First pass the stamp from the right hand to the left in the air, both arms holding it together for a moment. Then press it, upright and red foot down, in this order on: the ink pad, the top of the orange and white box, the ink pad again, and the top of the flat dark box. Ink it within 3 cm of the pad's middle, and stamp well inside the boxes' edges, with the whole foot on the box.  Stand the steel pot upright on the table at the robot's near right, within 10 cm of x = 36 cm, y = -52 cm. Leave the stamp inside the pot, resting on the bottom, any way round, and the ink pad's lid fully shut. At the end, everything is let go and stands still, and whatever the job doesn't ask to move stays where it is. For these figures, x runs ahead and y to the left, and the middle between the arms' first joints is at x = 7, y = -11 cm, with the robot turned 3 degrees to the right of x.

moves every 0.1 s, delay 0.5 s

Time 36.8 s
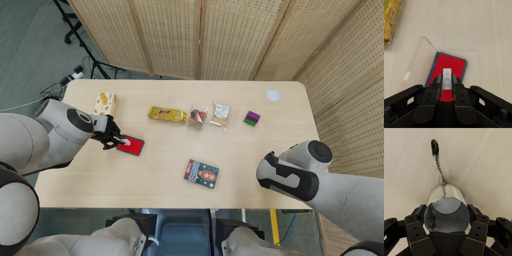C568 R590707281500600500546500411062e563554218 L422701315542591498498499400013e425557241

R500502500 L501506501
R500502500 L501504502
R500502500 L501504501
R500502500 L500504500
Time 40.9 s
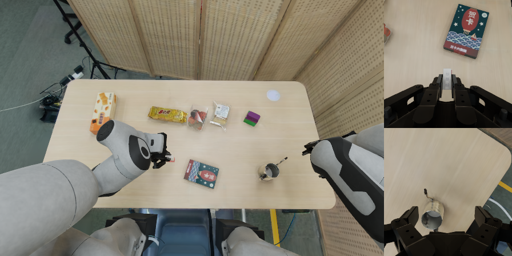C568 R618670281500600500546500411085e559554192 L479695293542591498497499400013e433553220

R532486499 L533499489
R528488499 L532500489
R524490500 L530502489
R513495500 L518502494
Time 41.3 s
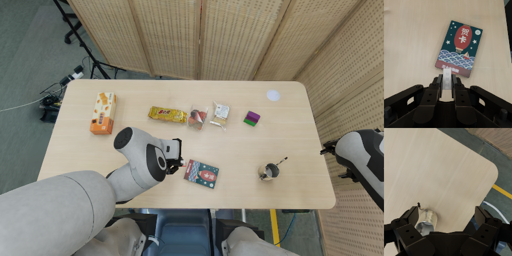C568 R631665281500600500546500411085e562554196 L492694287542591498497499400013e435553219

R506498499 L512507496
R502499499 L510510497
R503499499 L513512495
R502499500 L508506498
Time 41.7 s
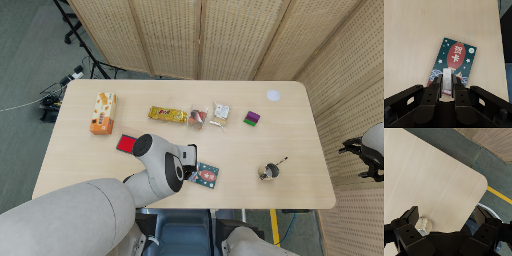C568 R643660280500600500546500411085e564553201 L506694282542591498497499400013e439553221

L502505500
L500506501
L501508501
L502507501
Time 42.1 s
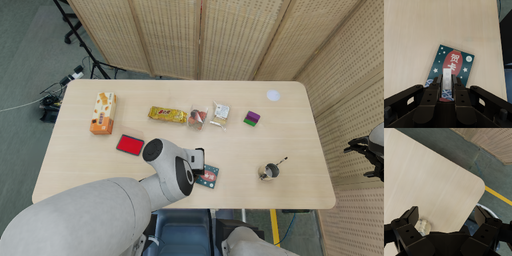C568 R645659280500600500546500411085e565553202 L511698280542591498498499400013e443554225

L502506500
L500507500
L500506500
L500505500
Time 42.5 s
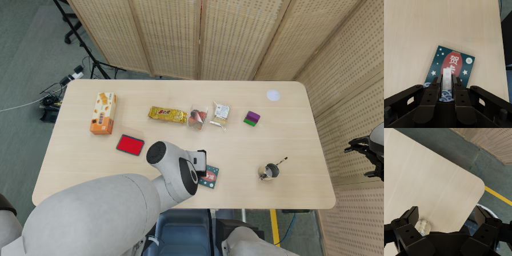C568 R645659280500600500546500411085e565553203 L511701280542591498498499400013e446555228

L500504500
L500504500
L500504500
L500504500
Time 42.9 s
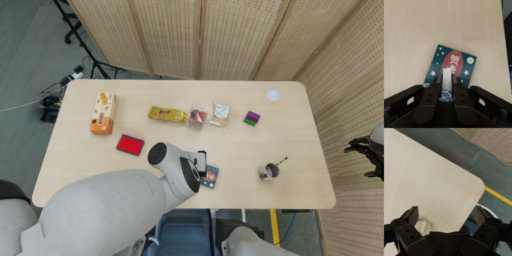C568 R645659280500600500546500411085e565553203 L512703280543590499498500400013e448556230

L500504500
L500504500
L500504500
L500504500
L500504500
L500504500
L500504500
L500504500
L501497500
L501490500
L508479501
L513471500500501500490
L522476500500504500490
L526484500500505501490
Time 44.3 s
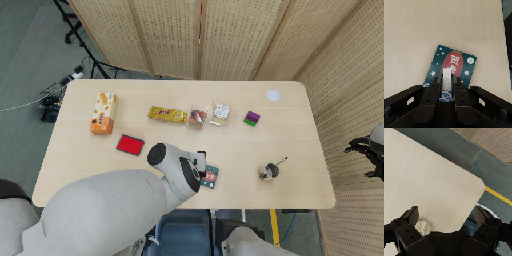C568 R645659280500600500546500411085e565553203 L512703280543591499498500400013e447556229

L532491502500505501490
L534492503500505500490
L534493503500506500490
L533493504500506500490
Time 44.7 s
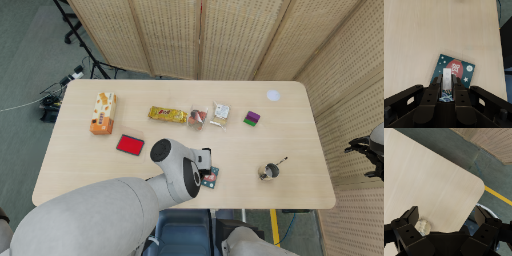C568 R645659280500600500546500411085e565553203 L517693280542591498495500400013e445555225

L533493503499506500490
L534493503499506500490
L533493503500506501490
L534492503500505501490
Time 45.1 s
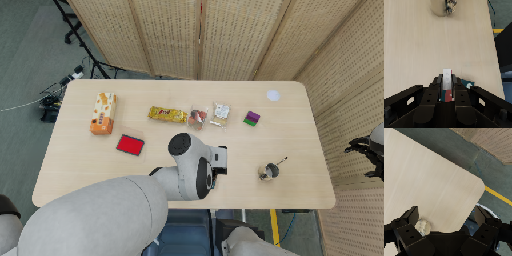C568 R645659280500600500546500411085e565553203 L531690281542591495487500401013e447555228

L534493502500505500490
L533493504500506500490
L533493504500506500490
L534492504500506501490
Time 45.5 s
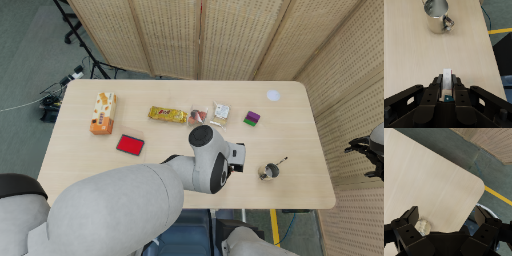C568 R645659280500600500546500411085e565553203 L545687282541591491478500402013e452558233

L532492503500505501490
L526494503500503501490
L520495503500502500490
L515496502
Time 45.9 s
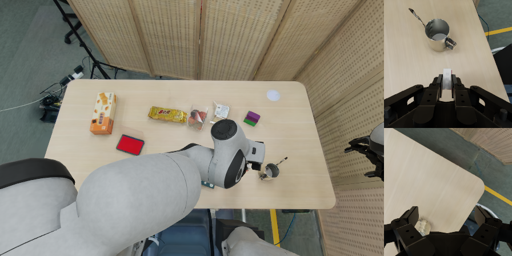C568 R645659280500600500546500411085e565553203 L560685283541591487470500405013e458561238

L513496501
L510497501
L508497501
L507497502
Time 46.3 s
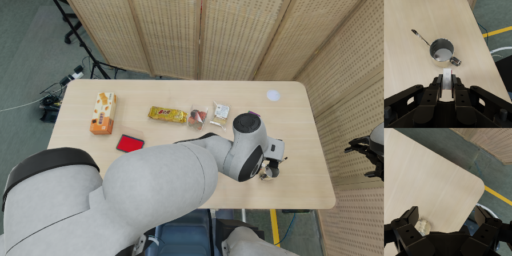C568 R645659280500600500546500411085e565553203 L571682284540591485465500406013e462564241

L507497501
L507498501
L507498501
L505498501
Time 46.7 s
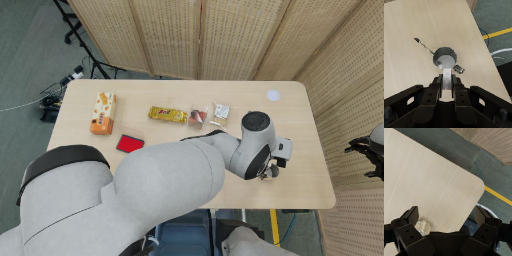C568 R645659280500600500546500411085e565553203 L576681284540591485465500406013e465566243

L502498501
hold
hold
hold
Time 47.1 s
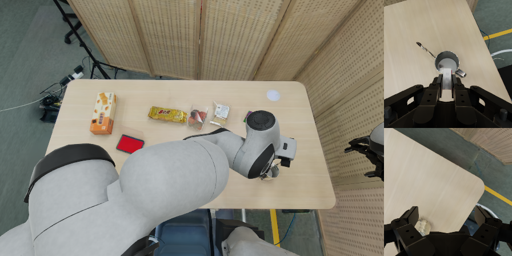C568 R645659280500600500546500411085e565553203 L579681284540591485465500406013e466567243

hold
hold
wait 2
L503499498
L508499496
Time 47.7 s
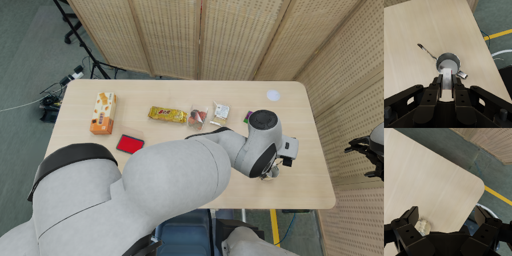C568 R645659280500600500546500411085e565553203 L580681284539591485465500407013e467567244

L515500494
L519502494
L518508496
L515511497
L509517499
L506520499
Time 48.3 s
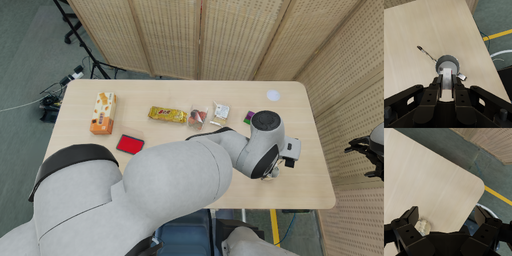C568 R645659280500600500546500411085e565553203 L582680283539591485464500407013e468568244

L503521500
L503520500
L503520500
L504519500
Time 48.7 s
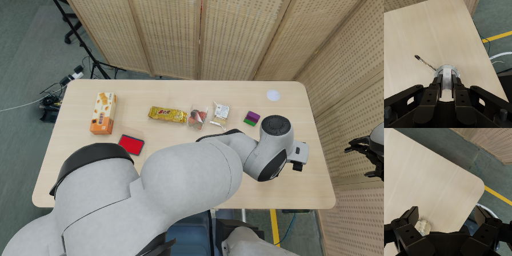C568 R645659280500600500546500411085e565553203 L588684281539591485464500407013e472571245

L504512500
L503509500
L502508500
L502512500
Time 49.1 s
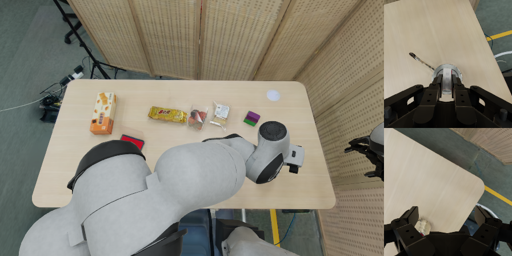C568 R645659280500600500546500411085e565553203 L589693281539591485465500407013e476575248

L503510500
L503504500
L503503500
L502506499
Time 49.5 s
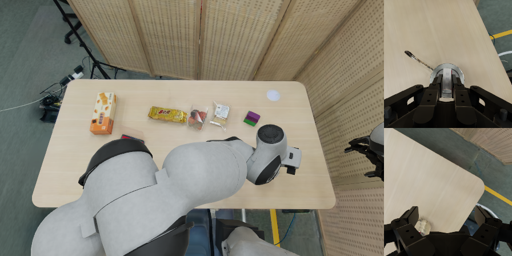C568 R645659280500600500546500411085e565553203 L589697280539591485464500407013e478577249

L502509499
L502508500
L502503500500501499514
L502500500500501499506
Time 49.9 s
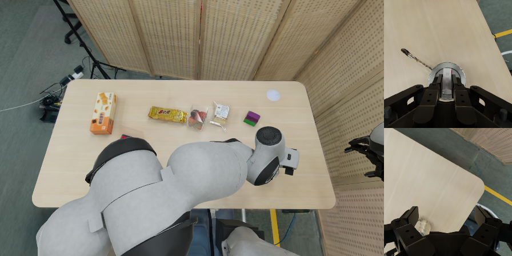C568 R645659280500600500546500411085e565553203 L590700280539591485465500407013e479579250

L502499500499500499506
hold
hold
hold
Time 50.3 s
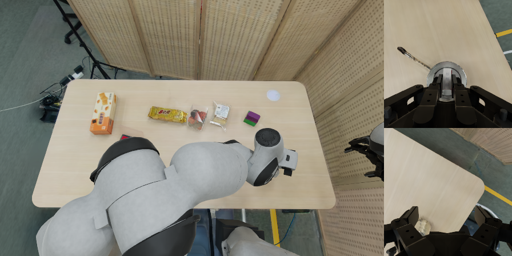C568 R645659280500600500546500411085e565553203 L590703280539591485464500407013e480580251

hold
hold
hold
hold
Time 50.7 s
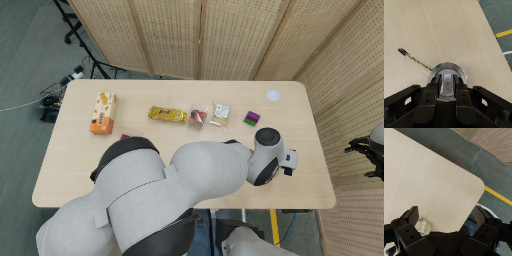C568 R645659280500600500546500411085e565553203 L590703280539591485464500407019e480581251

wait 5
L500496500
L500491500
L496476501
L491463501
L477469506500500501481
L468484509500500501481
L468497509500500501484
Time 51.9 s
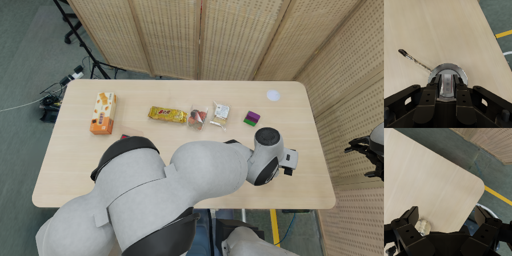C568 R645659280500600500546500411085e565553203 L591701280540590485464500407019e478579250

L470497509500500501493
L469496508
L464500510
L464501511500500502500
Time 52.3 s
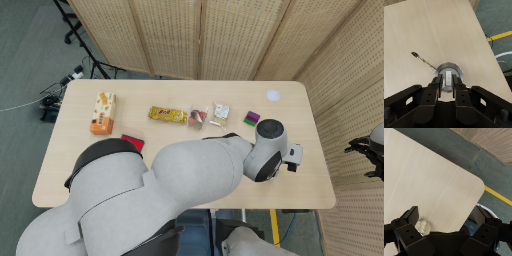C568 R645659280500600500546500411085e565553203 L584690283539591485464500407007e472573248

L466499509500500503499
L467499508500500504499
L465500511500500504499
L464501511500500504499
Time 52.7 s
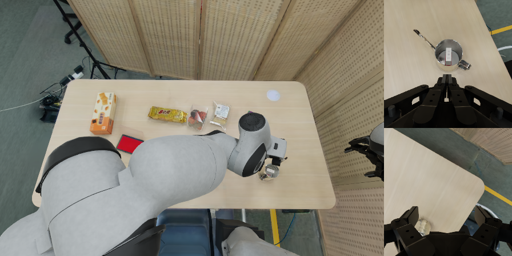C568 R645659280500600500546500411085e565553203 L571690288539591485464500407001e466568247

L465500511500500504499
L465499510500500504499
L465499510499500505499
L465500510499500505499
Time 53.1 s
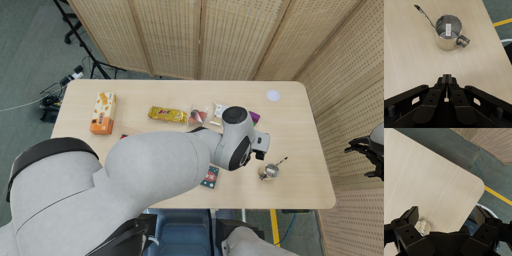C568 R645659280500600500546500411085e565553203 L557690293535593485464498407001e460565246

L465500511500500504499
L465500510500500504499
L465500509500500504499
L465499511500500504499
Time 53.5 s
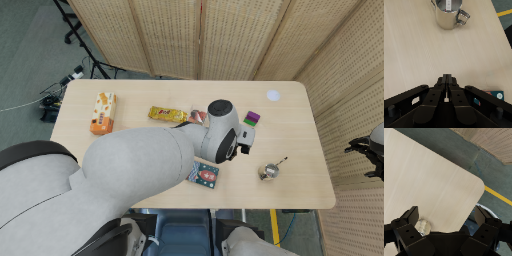C568 R645659280500600500546500411085e565553203 L544690298530594484465496406001e455562244

L465500511500500504499
L465500510500500505499
L465500510500500504499
L465499510500500504499
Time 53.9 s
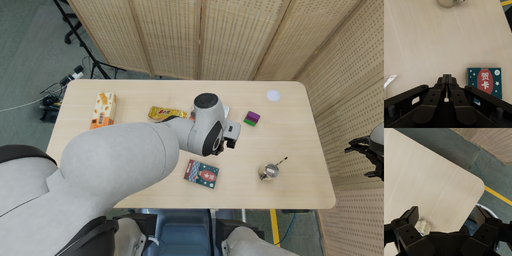C568 R645659280500600500546500411085e565553203 L530691303525596484465494406001e451560243

L464500510499500504499
L465500511500500505499
L466499510500500504499
L466500510500500504499
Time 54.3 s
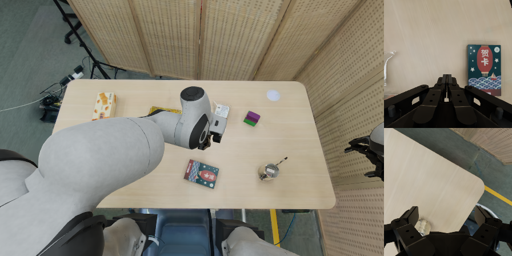C568 R645659280500600500546500411085e565553203 L516691308520597485466492406001e448559242

L465500510499500504499
L465500511500500505499
L466499510500500504499
L466499510500500504499
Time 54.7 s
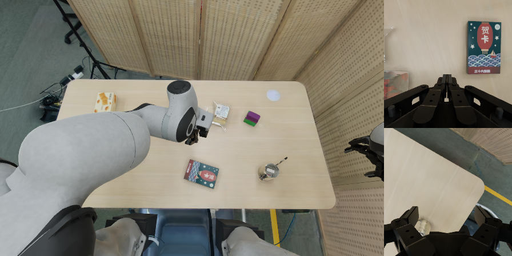C568 R645659280500600500546500411085e565553203 L502691313515598485467490406001e445558242

L465499510499500504499
L465500510499500505499
L466499511499500504499
L466500511500500504499
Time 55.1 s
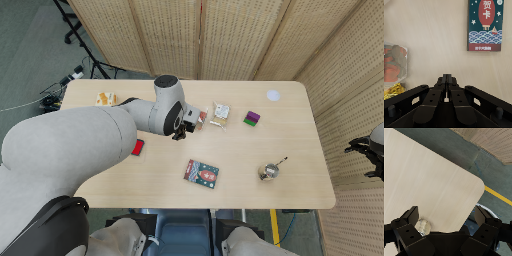C568 R645659280500600500546500411085e565553203 L488691319510598485467489406001e442558243

L466501511500500504499
L466501511500500505499
L467501512499500504499
L467500512499500504499
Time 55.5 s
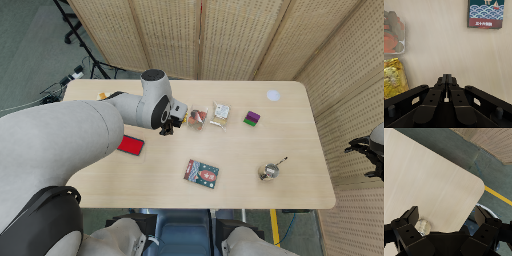C568 R645659280500600500546500411085e565553203 L474691323505599484468486406001e440558244

L465500511499500504499
L466500511500500504499
L467501511500500503499
L469502510
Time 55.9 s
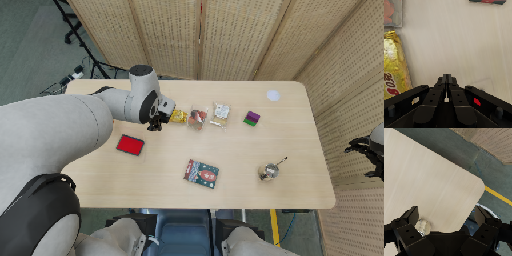C568 R645659280500600500546500411085e565553203 L461692328500599484469485406001e438559246

L474503508
L480502506
L484502506
L487501505
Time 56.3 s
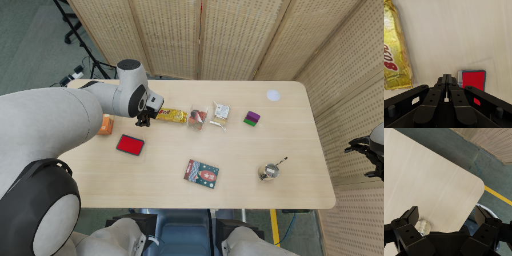C568 R645659280500600500546500411085e565553203 L447692334496599484469483406001e436560248

L488501504
L493500501
L494500501
L494501501
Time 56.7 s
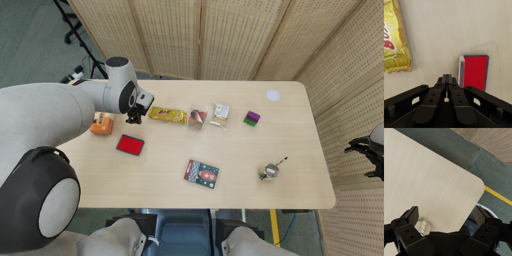C568 R645659280500600500546500411085e565553203 L438693337495599484469483406001e434561251

L491501502
L491501503
L492501503
L495501501
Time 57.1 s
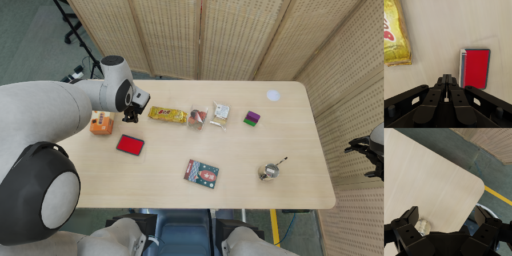C568 R645659280500600500546500411085e565553203 L435694338495599484469483406001e433561252

L497501500
L498500500
hold
hold
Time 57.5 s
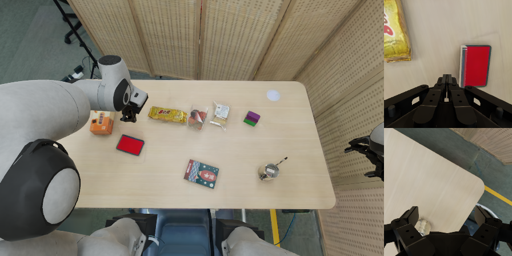C568 R645659280500600500546500411085e565553203 L433694339495599484469483406001e433562253

hold
hold
hold
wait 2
L500504499
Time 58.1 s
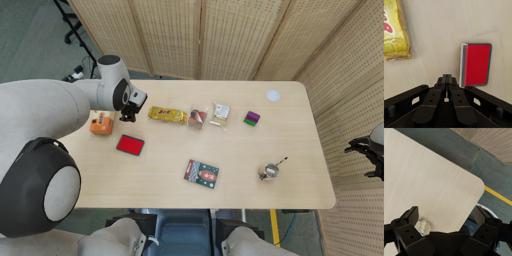C568 R645659280500600500546500411085e565553203 L432694339495599484469483406001e433562253

L500509499
L500518500
L500523501
L500522499
L500517496
L499507492
L497500490
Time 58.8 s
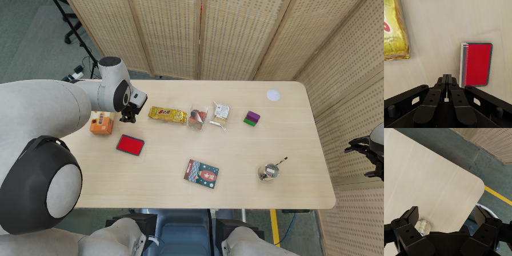C568 R645659280500600500546500411085e565553203 L432698339494598483470483406001e433563255

L496495489
L496493488
L496496486
L496497485
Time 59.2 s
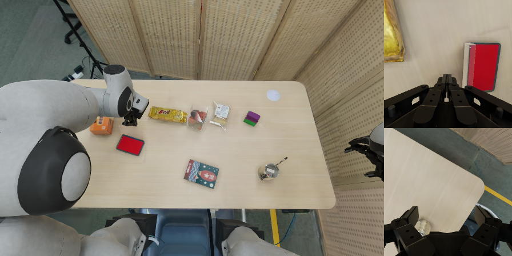C568 R645659280500600500546500411085e565553203 L431705337494598483470482406001e434565258

L495498483
L494499482
L494502480
L493504479
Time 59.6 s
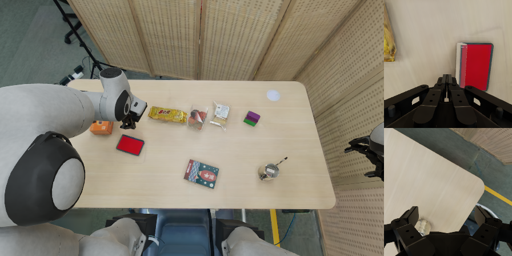C568 R645659280500600500546500411085e565553203 L430704333495598483470482406001e433563255

L494507480
L494509482
L495513484
L495514485
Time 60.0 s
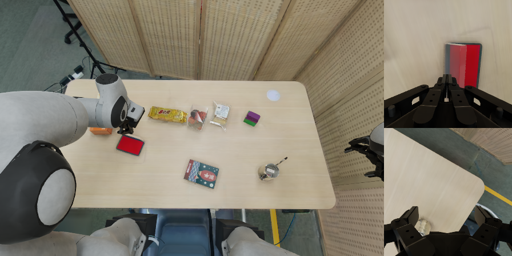C568 R645659280500600500546500411085e565553203 L427704326495598483470482406001e432561251

L495515488
L496516489
L497513492
L498509494
